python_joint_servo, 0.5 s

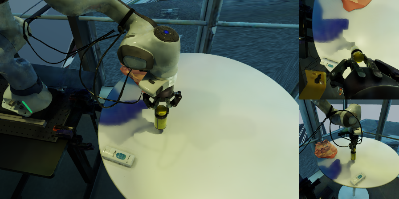R joints -9 18 5 -114 -4 131 73, 602 -57 132, 1 -1 -100, 97 26 1, 41. Camera 655 -604 862, -11 63 -77, 98 18 0
arm.servo_j([-0.164, 0.312, 0.079, -1.993, -0.062, 2.281, 1.272])
arm.gripper.move(0.041)

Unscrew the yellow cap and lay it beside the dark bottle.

arm.servo_j([-0.243, 0.369, 0.033, -1.863, -0.030, 2.199, 1.222])
arm.gripper.move(0.001)
